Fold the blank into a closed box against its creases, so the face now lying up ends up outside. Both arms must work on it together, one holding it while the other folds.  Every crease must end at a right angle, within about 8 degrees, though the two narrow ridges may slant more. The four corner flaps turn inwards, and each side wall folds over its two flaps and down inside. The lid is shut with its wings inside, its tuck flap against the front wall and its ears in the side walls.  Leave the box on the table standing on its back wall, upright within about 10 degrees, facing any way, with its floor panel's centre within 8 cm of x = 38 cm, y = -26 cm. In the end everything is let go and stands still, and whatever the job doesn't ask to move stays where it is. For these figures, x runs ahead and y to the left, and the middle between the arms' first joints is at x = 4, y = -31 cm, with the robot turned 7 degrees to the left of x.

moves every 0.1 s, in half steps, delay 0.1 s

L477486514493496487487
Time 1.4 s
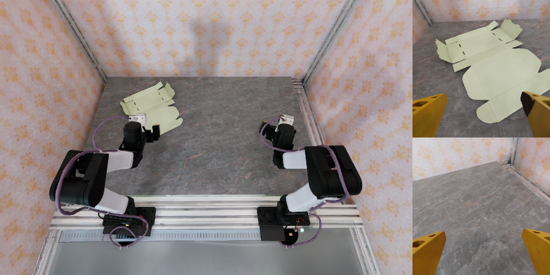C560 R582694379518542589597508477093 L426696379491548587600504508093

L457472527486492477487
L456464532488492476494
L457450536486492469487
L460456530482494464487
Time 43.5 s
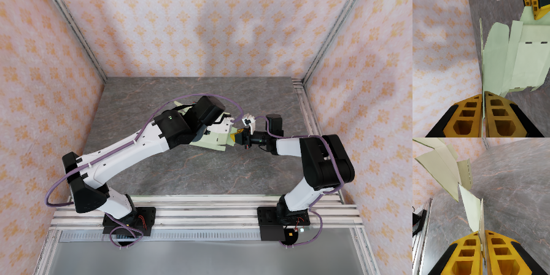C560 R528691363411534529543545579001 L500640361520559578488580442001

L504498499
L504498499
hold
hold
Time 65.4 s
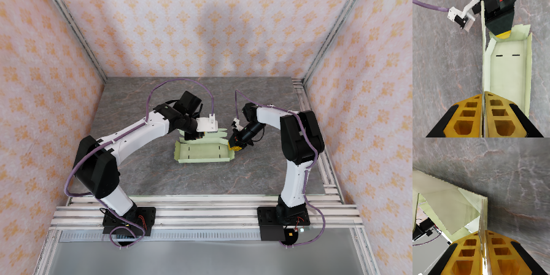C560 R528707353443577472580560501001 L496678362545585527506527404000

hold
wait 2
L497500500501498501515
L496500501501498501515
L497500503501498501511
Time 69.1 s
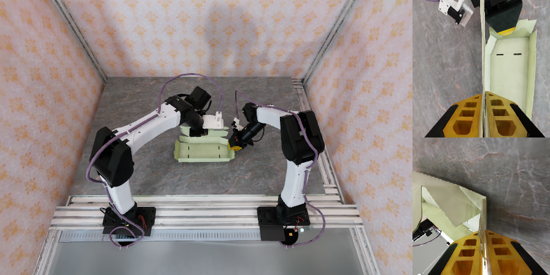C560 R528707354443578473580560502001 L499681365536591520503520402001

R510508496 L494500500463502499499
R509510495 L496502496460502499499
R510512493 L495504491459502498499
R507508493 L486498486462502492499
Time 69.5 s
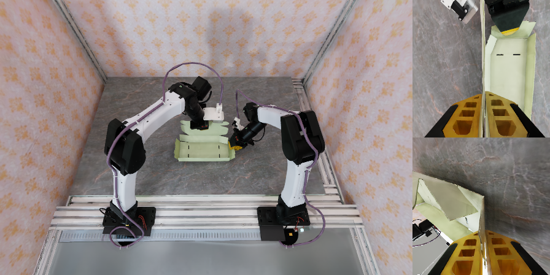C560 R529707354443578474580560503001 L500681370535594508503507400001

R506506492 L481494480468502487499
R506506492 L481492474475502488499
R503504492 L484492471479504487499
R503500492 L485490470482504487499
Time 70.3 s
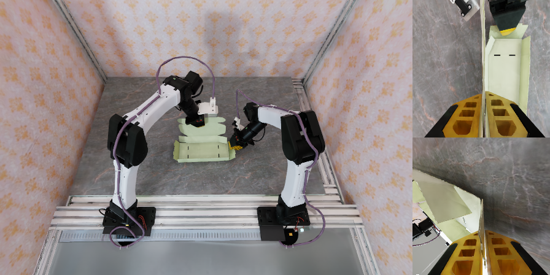C560 R529707354443578474580560503001 L496681372543590497504495400001

R500492492 L486482471490504490499
R500492492 L491484473493504493499
R500494492 L492486472492504494499
R500494492 L492486472493504496499
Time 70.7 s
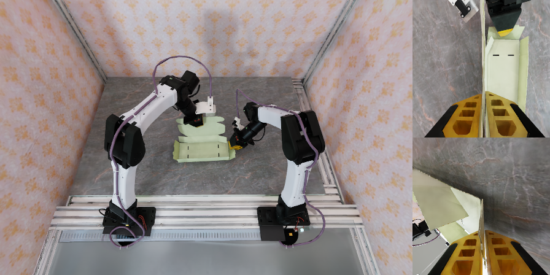C560 R529707354443578474580560503001 L495680371545589496503494400001

R500496492 L492486472493504496499
R500498492 L492486474493504496499
R500498494 L495488480494504497499
L496490487
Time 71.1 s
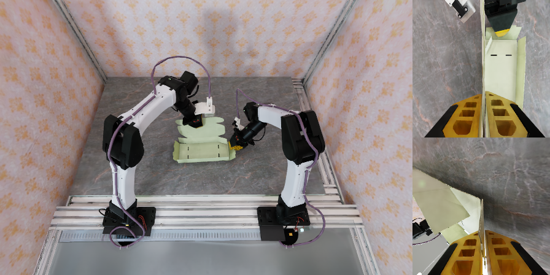C560 R529706353443577472580560502001 L495679369547588494503491400001

L497496491
L497498494
hold
hold
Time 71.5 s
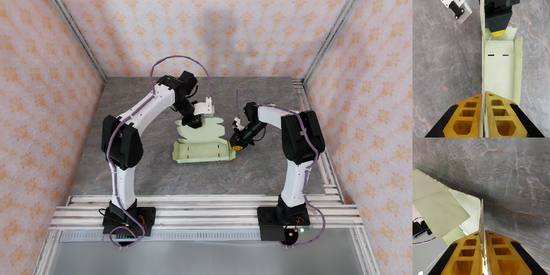C560 R529706353442577472580560501001 L494679368548588492502490401001

hold
hold
hold
R501502501503498500520
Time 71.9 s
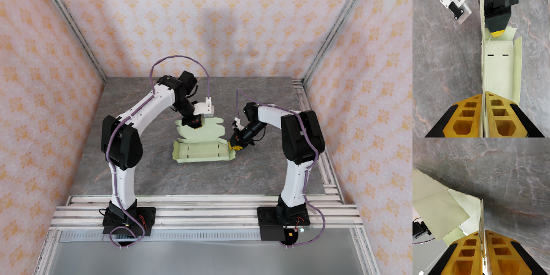C560 R529706353442577472580560501001 L494678368548588492502490401001

R501502501501498501520
R500502500500500500514
L505498511501492499499
L507496513503492497499
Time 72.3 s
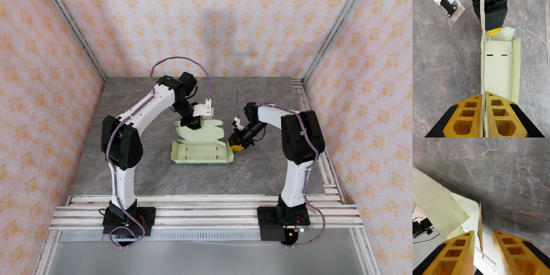C560 R529706353442577472580560502019 L493679366546588490498489401001

L507496513503492497499
R515480507 L507496513503492497499
R531460515 L507496510503494497499
R536452521518490505500 L505498509
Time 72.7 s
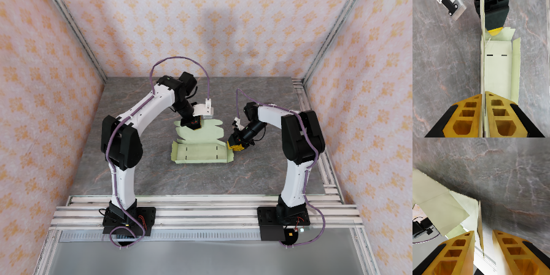C560 R529705354442577472580560502019 L493679367546588490500489401001

R532454519535478511500 L506498506
R520464509556464515495 L504498504
R508462509575454520495
R503468514589448526493
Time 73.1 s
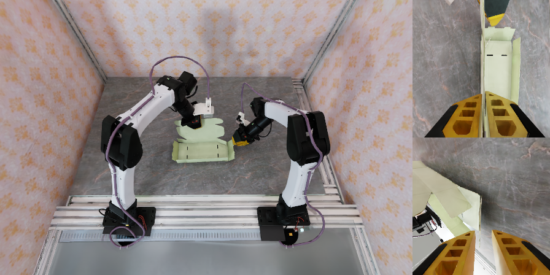C560 R534700356441578478575563522015 L494679367547588492502490401001

R499472531598446527495
R498474541603446532495
R492468544605444535500
R488462545607444536500
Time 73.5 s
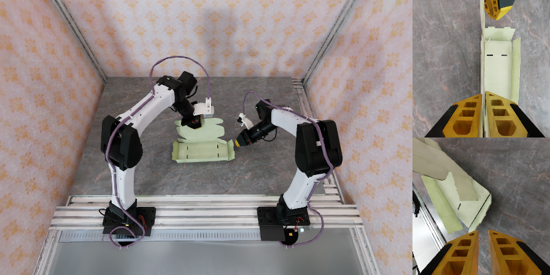C560 R536699357438578492560555558009 L494679368547588492502490401001

R485456545610442539500
R484452544610440539492
R484450541611440540492
R461472546590454533500
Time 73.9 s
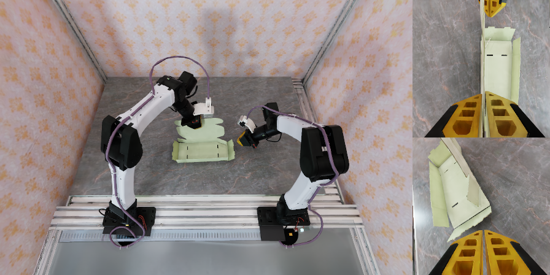C560 R536698361428569505535530589000 L494679368547588492502490401001

R440496550566468525500
R445498541543480519500
R458500526527486516500
R478492515517492514500
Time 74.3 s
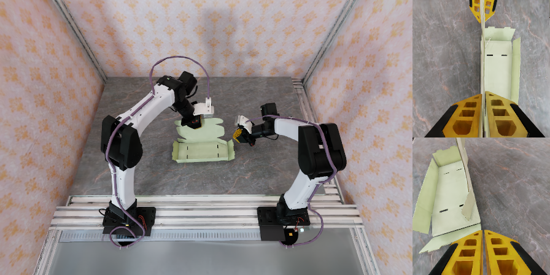C560 R531698366421561511519506598000 L494679368547588492502490401001

R484486510515494513500
R487488507511494512500
R487490504510496513500
R490492504507496510500
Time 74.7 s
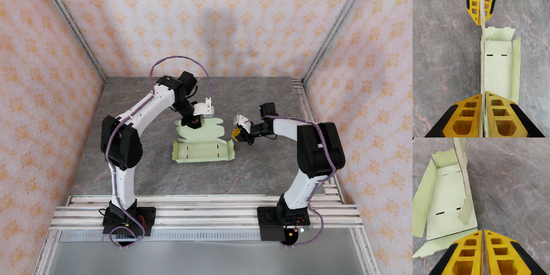C560 R530698367420559513518503598000 L494679368547588492502490401001

R493496501504498507500
R496498501
hold
hold
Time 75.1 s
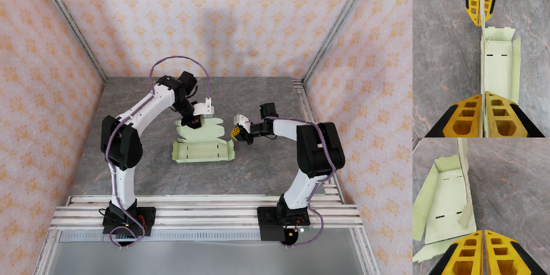C560 R529697368417555513516500599000 L494679368547588492502490401001

R501504499
R501504499
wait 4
R484506498503500500500
R469510494508500500500
R455512493511500500500
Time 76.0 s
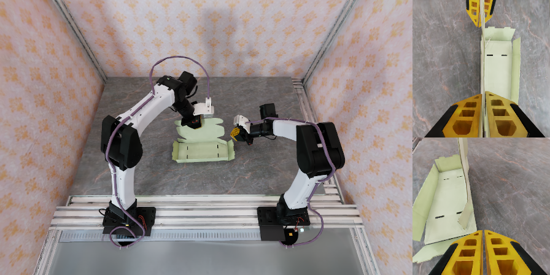C560 R528698367417554513516500599000 L494679368547588492502490401001

R448508500516502502500
R459500492517506500500
R471496478514508497500
R476492478511508497500
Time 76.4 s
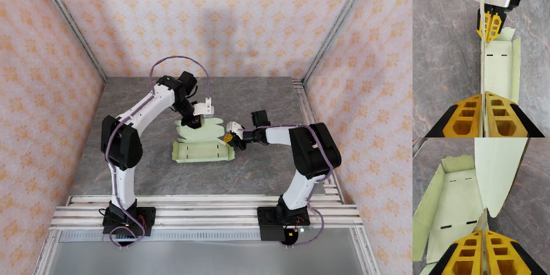C560 R520702361416553511512500599000 L494679368547588492502490401001

R473474495516508499500
R474464516520508500500
R476466521518510499500
R484470524516510499500
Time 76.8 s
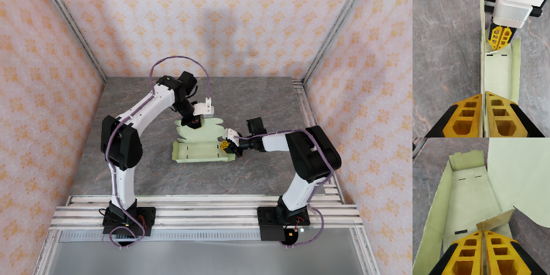C560 R516704355416553510512500599000 L494679368547588492502490400001

R492470524516508499500
R521464516516508499500
R544460505516508499500
R556460480513506499500
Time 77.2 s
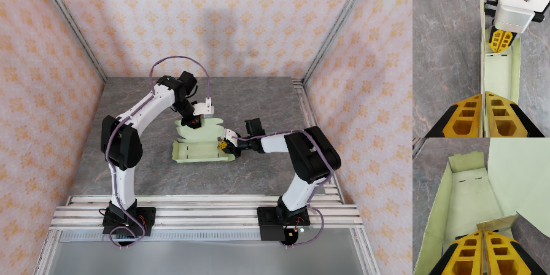C560 R517703355416553513514499599000 L494679368547588492502490400001

R559464460511504497500
R536474460507498499500
R528480454506496500500
R525482457506496500500
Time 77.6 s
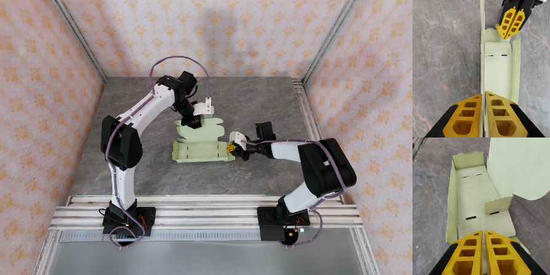C560 R524700350417553517517496598000 L494679368547588492502490400001

R528482454506498500500
R518478469507496502500
R509480475507496502500
R505486473506496500500
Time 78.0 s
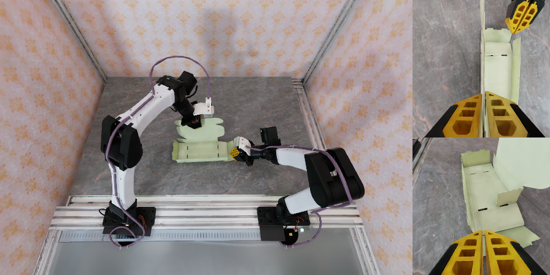C560 R527700344417553516517496598000 L494679368547588492502490400001

R505488470
R503486475
R502486479506498500500
R500488480
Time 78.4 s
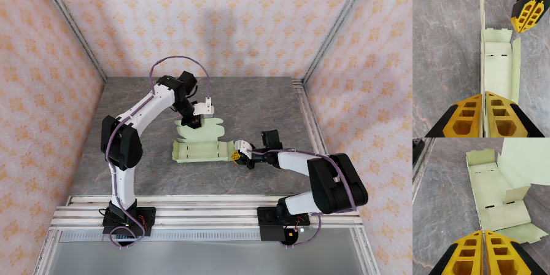C560 R528700341417553516516496599000 L494679368547588492502490400001

R502488482
R500486483
R497486489506500500500
R497486494
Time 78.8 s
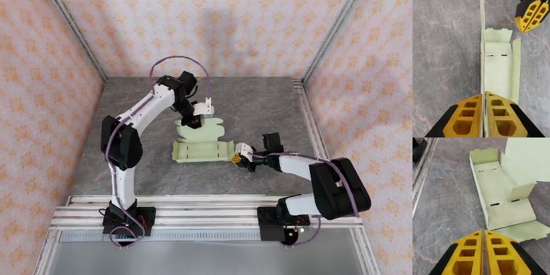C560 R528700338417553516516496599000 L494679368547588492502490400001

R499486499
R500484503
R500484503
R500484503
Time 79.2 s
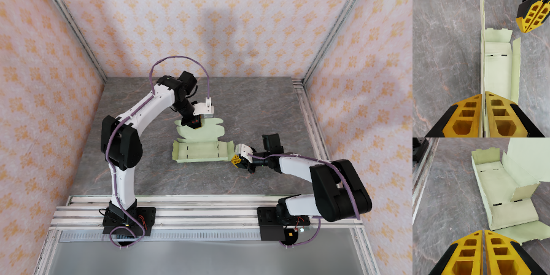C560 R528700337417553516516495599000 L494679368547588492502490400001

R499488501
hold
hold
R503504500
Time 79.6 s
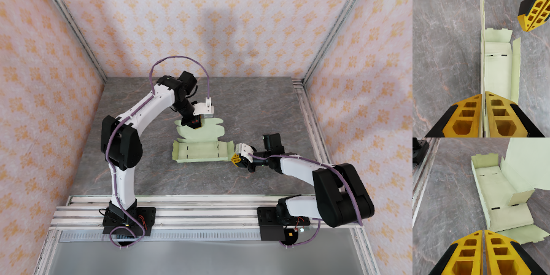C560 R528698337416552517516493599000 L494679368547588492502490400001

R501504501
R503502503
hold
hold
hold
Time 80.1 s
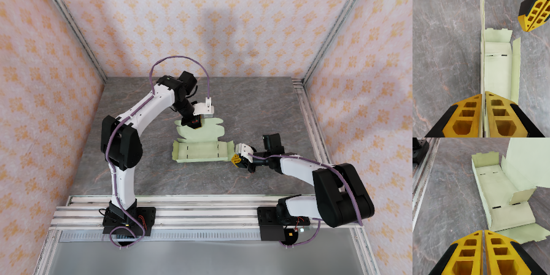C560 R528698337417553517516494599000 L494679368547588492502490400001

hold
hold
R484502501
R470506501
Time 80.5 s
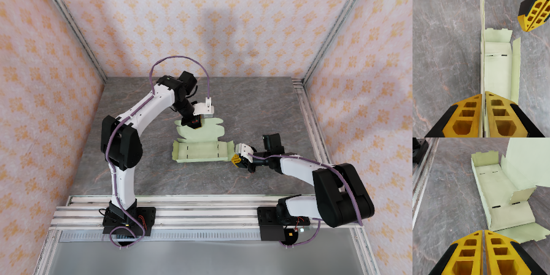C560 R528698337417553517516494599000 L494679368547588492502490400001

R459508501
R459512506
R473512512
R486506514503506500500
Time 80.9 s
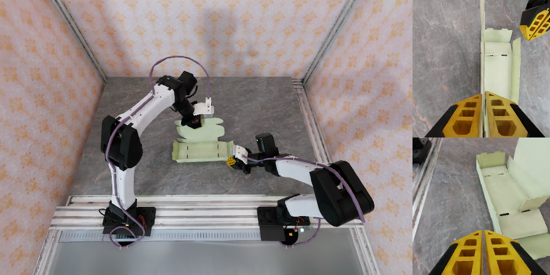C560 R522700335417554514514495599000 L494679368547588492502490400001

R492500530504506502500
R491498542504504502500
R485496553506502503500
R479488567508502503500
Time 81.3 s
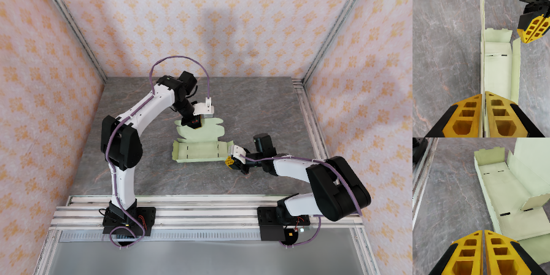C560 R521701336418555514515497599000 L494679368547588492502490400001

R472486563510500504500
R469488555510500504500
R468492542510502504500
R467494532508502503500
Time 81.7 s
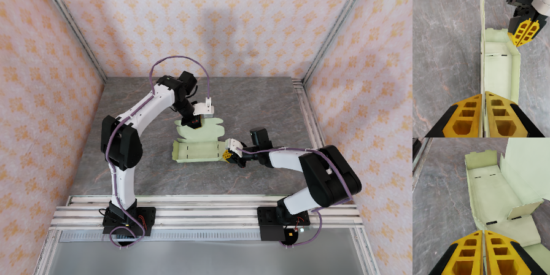C560 R519701343418555515516497599000 L494679368547588492502490400001

R474492528508502503500
R481490529510502504500
R515478533510502504500
R543468536508502503500
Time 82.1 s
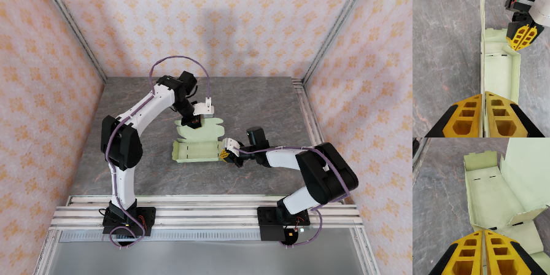C560 R516701344418555515516497599000 L494679368547588492502490400001

R576460524507500504500
R595452503507494504500
R575460483496502510514
R549474473483514517506
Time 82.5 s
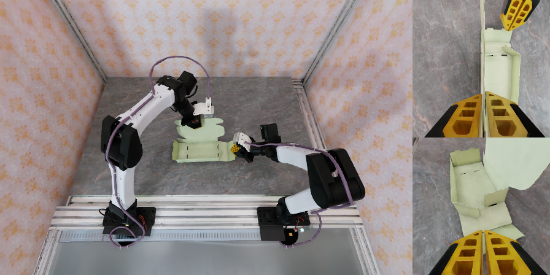C560 R530697349421556523524495597001 L494679368547588492502490400001

R518490472467534523505
R501504475454550527500
R495506491448566530505
R495498515450576529500
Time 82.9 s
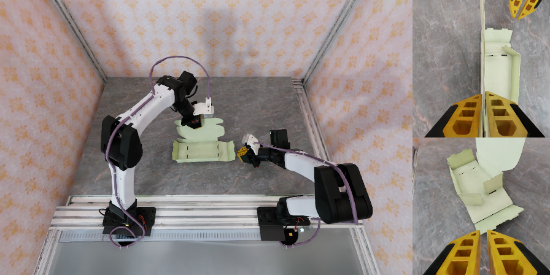C560 R535698343421555527540514590006 L494679368547588492502490400001

R497494528451582527506
R501492533453586526505
R502494534453590526506
R505496531453592526500
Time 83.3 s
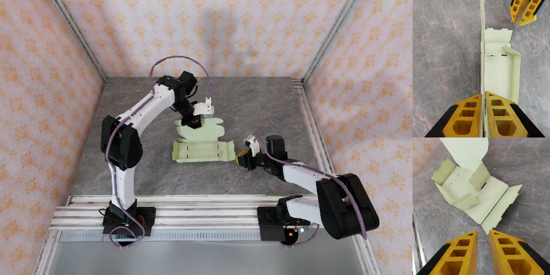C560 R534701342428558538566542562013 L494679368547588492502490400001

R509498533453594526506
R511500531451594524505
R512496530468572519500
R514494529483548514500
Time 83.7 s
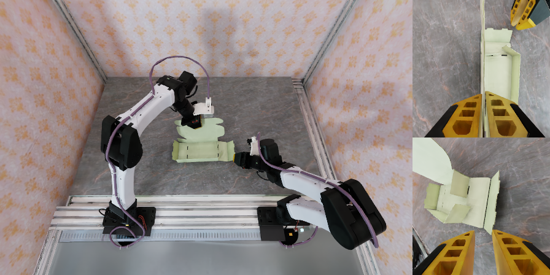C560 R533702342440564548578559520019 L494679368547588492502490400001

R514490526496530507500
R508488520501518504500
R504488518506512503500
R502486517507508502500
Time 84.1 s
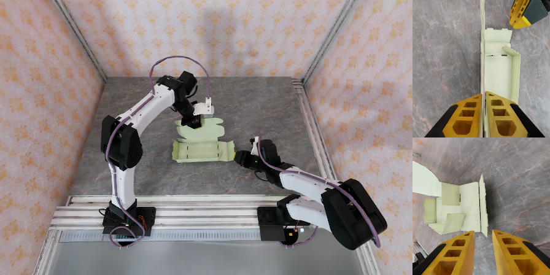C560 R535703343445566551578563504020 L494679368547588492502490400001

R500486514507504502500
R497486511507500502500
R496486510507500502500
R496488510507498502500
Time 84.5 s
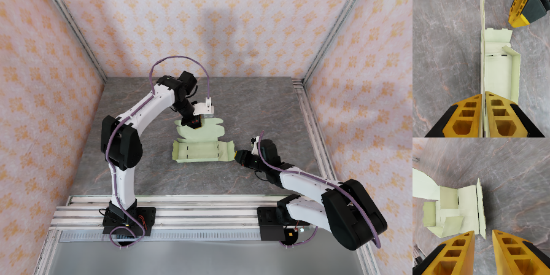C560 R535703344447566553578562501020 L494679368547588492502490400001

R496488510506498503500
R494490508
R496492507
R496494504
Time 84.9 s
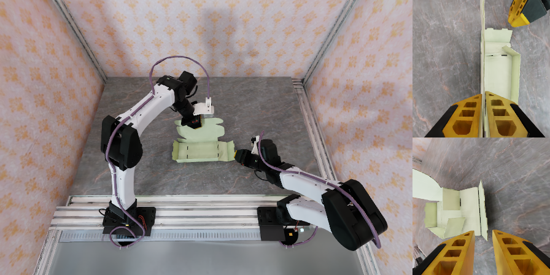C560 R535702344446565554578563502020 L494679368547588492502490400001

R497496503
hold
hold
hold
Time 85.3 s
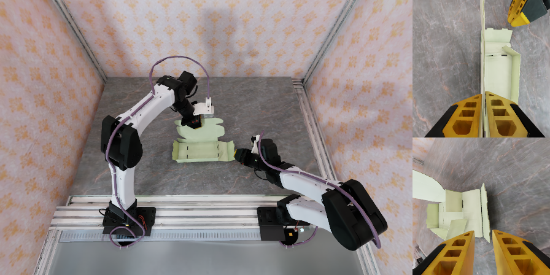C560 R535701345446564555577563503020 L494679368547588492502490400001

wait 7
R492476500501498499493 L497498500500500497499
R484452501503498500493 L492496500500500494499
R467454504501500499491 L490494498500500492499
R456474501499502499494 L487492498500500489499
R449512499492506494489 L483490497500502489499
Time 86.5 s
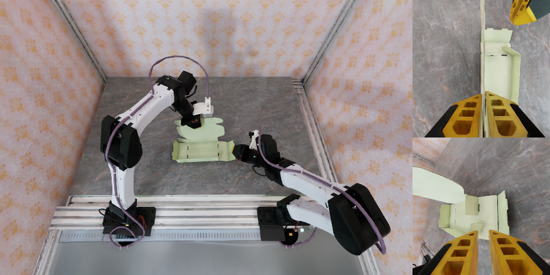C560 R529693347441559556575565511009 L494678368548587492502490401001

R449536505487512493493 L485488495502502487499
R464530512493516496500 L490490496502502490499
R477510519500518500500 L494494494502502493499
R487496524506518503500 L497496494500502494499
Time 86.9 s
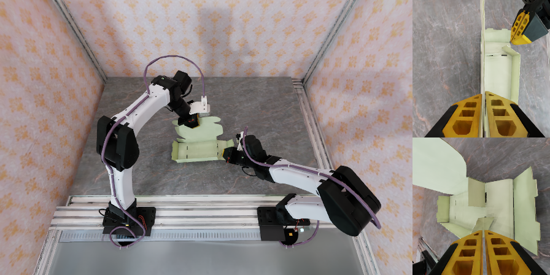C560 R519698345442564550578562509000 L492677368552585492502490401001

R487494524506516503500 L496498496
R484500521503514503500 L496498496
R483502517501514501500 L496498496
R490500515501514501500 L497496497
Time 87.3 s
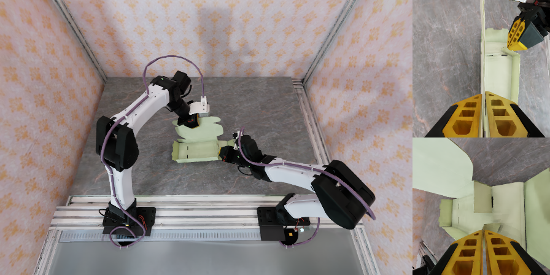C560 R516697346442563551577563509000 L492677368553584492501489401001

R498498513501514501500
R507498513500514500500
R508500511501512499500
R537494506501512499514
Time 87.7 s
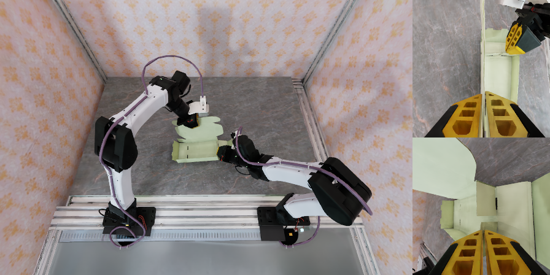C560 R514697347442563552577564509000 L492677367554584492500490401001

R566488500500512497506
R561490497499508499500
R571500482496504496500
R564522466492496491507
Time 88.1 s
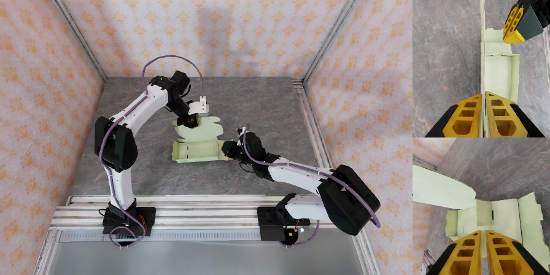C560 R520690351444557560575566507003 L492677367554584492501490401001

R567534458487494490507
R549532461489494491505
R535538464489492491514
R530546465487492493513
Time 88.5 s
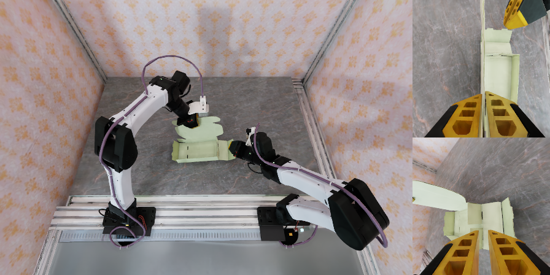C560 R527691350445558560576565507015 L492677367554584492501490401001

R533548468487494493507
R530544471489496494500
R525538471492494494500
R523534472493494496500
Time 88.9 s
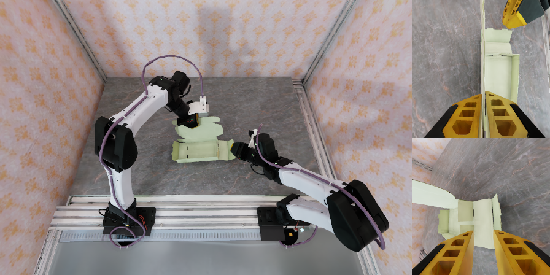C560 R531694349446560558577564505021 L492677367554584492501490401001

R523532475494494497500
R520528478496494498500
R513522479496496498500
R506516480
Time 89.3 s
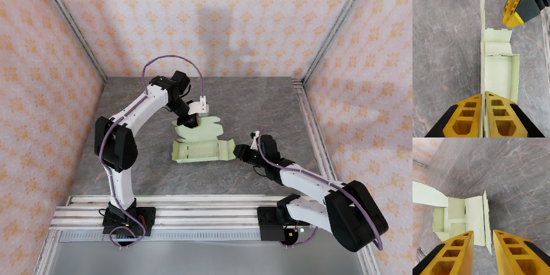C560 R534697348446562557577563504021 L492677367554584492501490401001

R505514482
R505512482
R505512482
R505514482
R503510486
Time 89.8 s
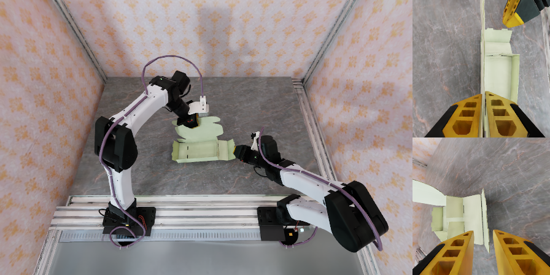C560 R534698347446563556578563504022 L492677367554584492501490401001

R503504492
hold
hold
R501504499
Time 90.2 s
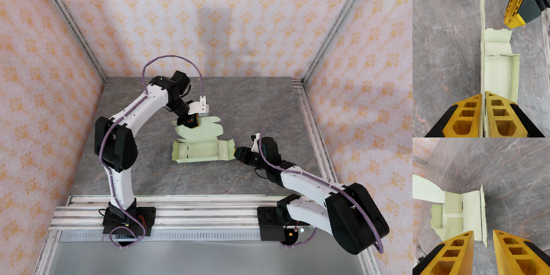C560 R534698346445563556577563505022 L492677367554584492501490401001

R501504499
R501504499
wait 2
R498508504498500513500
R494514508498498524500
R487518515500498523500
R474512519500498517500
